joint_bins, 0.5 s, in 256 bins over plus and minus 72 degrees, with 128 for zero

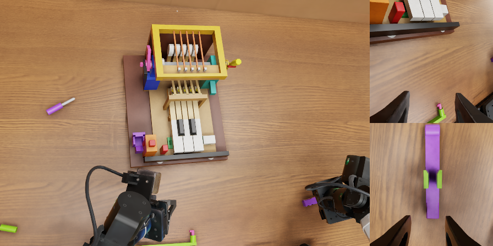R joints -22 65 33 -50 12 56, 158 -354 67, 7 -25 -97, -98 -20 -2, 36. L joints -28 37 25 -34 21 -30, 169 87 141, 40 -62 -67, -26 -78 57, 44. Camera 140 206 860, 27 -23 -93, -6 -97 23

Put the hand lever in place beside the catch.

128 128 128 128 128 128 99 128 128 128 128 128 128 121
